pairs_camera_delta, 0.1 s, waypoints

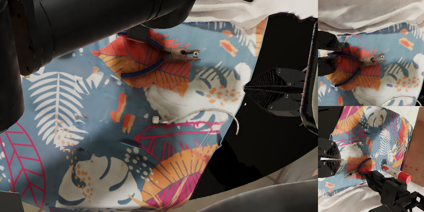R 126 -22 880, -77 -9 63, 24 -96 16, 0. L -35 -112 982, -21 40 89, -16 88 -44, 8. Camera 852, 21 -40 -89

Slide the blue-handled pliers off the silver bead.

R: position x=+1 y=+0 z=+0 rotation rx=+0.0 ry=-0.3 rz=-0.1 | L: position x=-22 y=+0 z=-6 rotation rx=-0.3 ry=-0.1 rz=+0.0 grip=-8
